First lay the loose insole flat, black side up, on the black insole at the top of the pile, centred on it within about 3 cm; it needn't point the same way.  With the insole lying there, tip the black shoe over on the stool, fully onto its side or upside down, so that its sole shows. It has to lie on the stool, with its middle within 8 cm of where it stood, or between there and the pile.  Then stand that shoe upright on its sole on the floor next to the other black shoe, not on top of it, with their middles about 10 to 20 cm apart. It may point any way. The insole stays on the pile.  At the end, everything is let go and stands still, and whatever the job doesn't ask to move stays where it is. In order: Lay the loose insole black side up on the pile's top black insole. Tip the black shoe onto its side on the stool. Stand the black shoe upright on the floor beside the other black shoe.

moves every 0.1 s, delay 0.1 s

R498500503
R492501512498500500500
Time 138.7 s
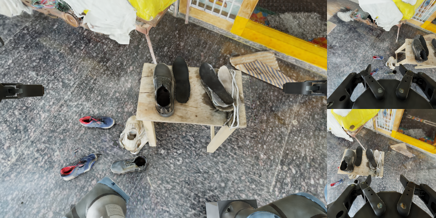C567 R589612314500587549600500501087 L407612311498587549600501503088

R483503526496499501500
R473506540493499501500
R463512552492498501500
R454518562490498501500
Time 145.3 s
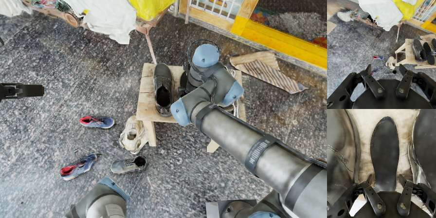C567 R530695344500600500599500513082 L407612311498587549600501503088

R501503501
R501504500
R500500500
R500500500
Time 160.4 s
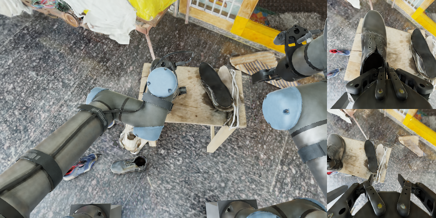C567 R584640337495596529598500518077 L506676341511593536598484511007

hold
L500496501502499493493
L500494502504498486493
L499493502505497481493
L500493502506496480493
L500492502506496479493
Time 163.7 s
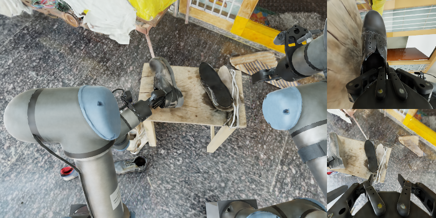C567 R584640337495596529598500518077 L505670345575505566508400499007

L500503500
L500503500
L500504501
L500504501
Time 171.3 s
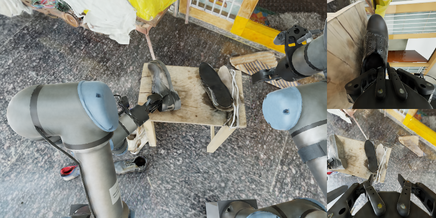C567 R584640337495596529598500518077 L501673343572505569505400501011

L500474500
L500488500500500500493
L500500500500500500493
L500501500500500500493
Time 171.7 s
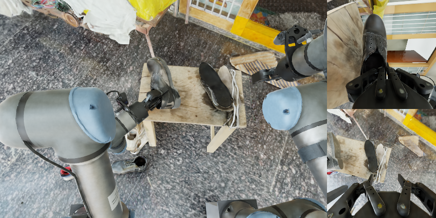C567 R584640337495596529598500518077 L501666343572505569505400502007

hold
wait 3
L502493490496495502493
L503485481492491505493
L505478469489487507493
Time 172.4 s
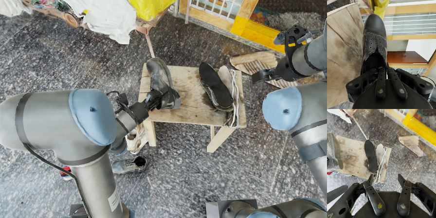C567 R584640337495596529598500518077 L501665341570508571506400505007

L504478467489487508493
L503483471491490506493
L501488479494493504493
L500493485496495503493
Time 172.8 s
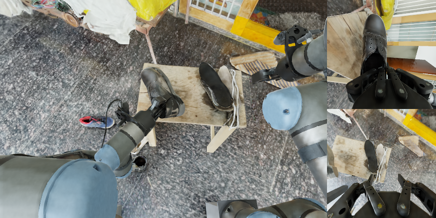C567 R584640337495596529598500518077 L502658331558523578513403519007

L501493485496495503493
L501493485496495503493
L501493487496496502493
L500494486496496502493
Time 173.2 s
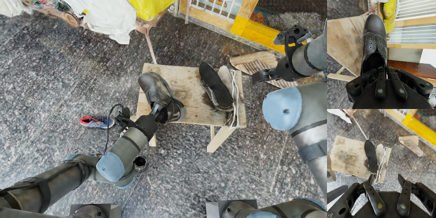C567 R584640337495596529598500518077 L503656325552529580515404525007

L500494486496496502493
L500494484496495503493
L500494485496495503493
L500494484496495503493
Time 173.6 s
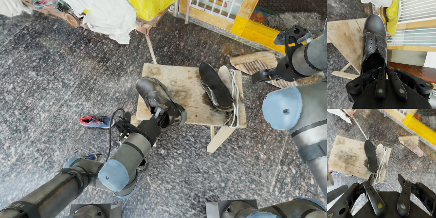C567 R584640337495596529598500518077 L503654320546535581517406531007

L500494485496496502493
L500495490498497502493
L500495491498497502493
L500496489497497502493
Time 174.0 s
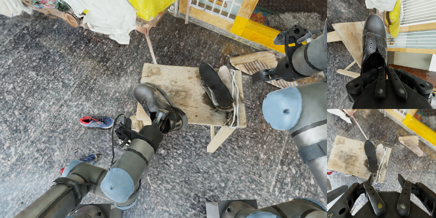C567 R584640337495596529598500518077 L503653315541540582518408536007

L500494485496496502493
L499494484497496502493
L500493484497495502493
L500494485497495502493
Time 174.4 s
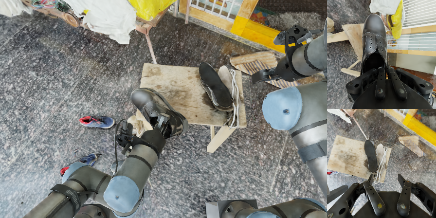C567 R584640337495596529598500518077 L503651310536545582519411541007

L500494488497496502493
L499495488497497502493
L499495487497497502493
L500495484497496502493
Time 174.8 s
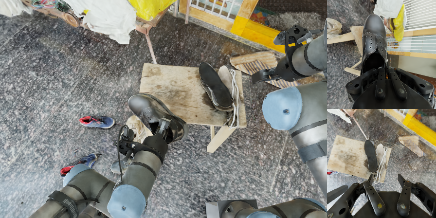C567 R584640337495596529598500518077 L502650305530550581519413546007

L500495484497496502493
L499495484497496502493
L499495485496496502493
L499495486497496502493
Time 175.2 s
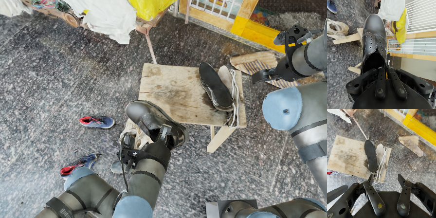C567 R584640337495596529598500518077 L502649299525554581519416550007

L500494486497496502493
L499495485497496502493
L499494484497496502493
L499495484497496502493
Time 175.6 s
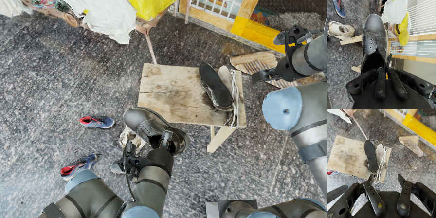C567 R584640337495596529598500518077 L502647294519558579519419555007

L500495485497496502493
L499495486497496502493
L499495487497497502493
L499496489498497501493
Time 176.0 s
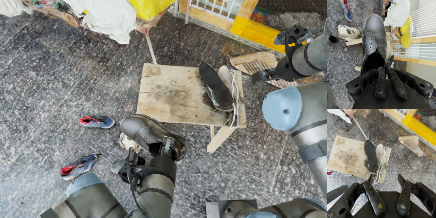C567 R584640337495596529598500518077 L502646288513562577519422559007

L500497491498497501493
L500497491498497501493
L500496492498498501493
L499496492498498501493
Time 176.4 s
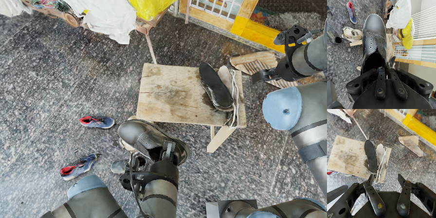C567 R584640337495596529598500518077 L501645284510564576518424562007

L499497493
L500497493499498501493
L500498494
L500497495499498501493
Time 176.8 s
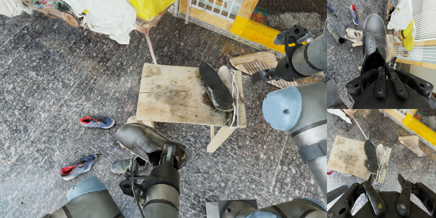C567 R584640337495596529598500518077 L501645282507566575518425564007

L499498496
L500498496
L500499497499499500493
L500499497
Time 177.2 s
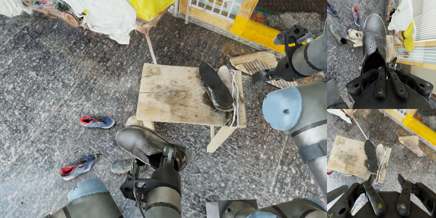C567 R584640337495596529598500518077 L501644280506567574517426565007

L500498497
L500498497
L500498497499499501493
L499497498
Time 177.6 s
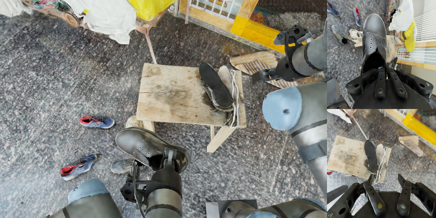C567 R584640337495596529598500518077 L501644279505567574517427566007

L500497497
L500498498
L500499497
L499498498500499500493
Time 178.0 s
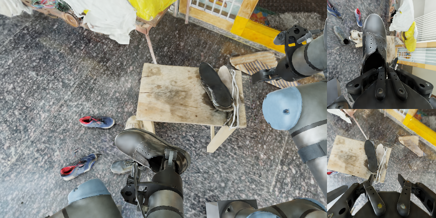C567 R584640337495596529598500518077 L501644278504568573517427567007

L499498497
L500498498499498500493
L500499498
hold
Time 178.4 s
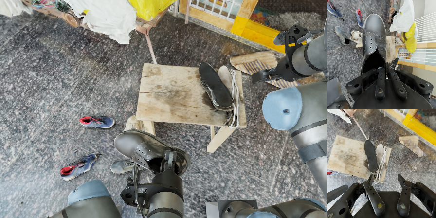C567 R584640337495596529598500518077 L501644277503568573517428567007

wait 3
L501502501
L505509504499499501493
L509521508497498501493
L513534512496497502493
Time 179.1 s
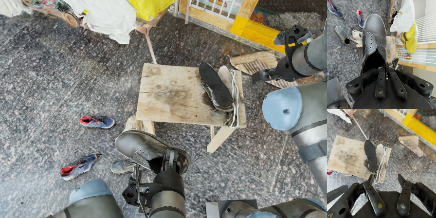C567 R584640337495596529598500518077 L501644277502569573516428568007

L516544515495496502493
L518557516493495503493
L517567517492494503493
L514578517491493503493
